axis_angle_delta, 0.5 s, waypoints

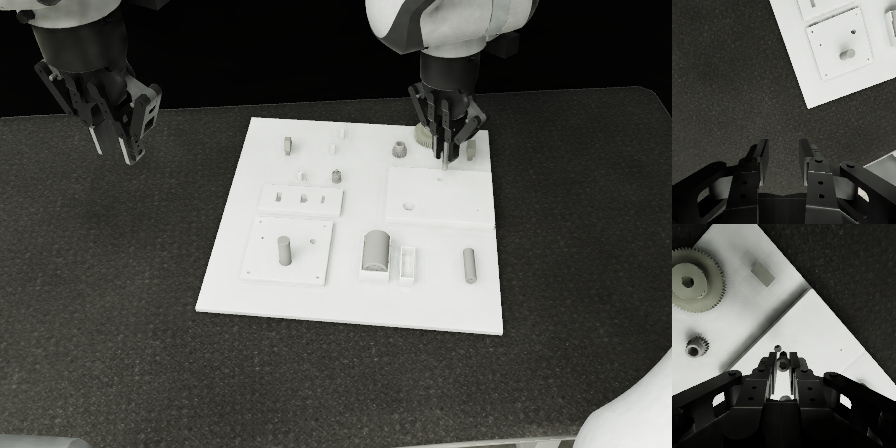R 578 -188 79, -14 -4 -99, -82 -56 14, 11. L 420 200 257, 0 0 -100, -51 -86 0, 27. Camera -124 14 706, 67 -4 -74, -8 -100 -1

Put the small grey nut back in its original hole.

right position: 0.0 0.2 -0.9; rotation: 0.93 0.23 0.28 1.7; gripper: 0.0
left position: 0.0 0.0 0.0; rotation: -0.54 -0.84 -0.09 0.1
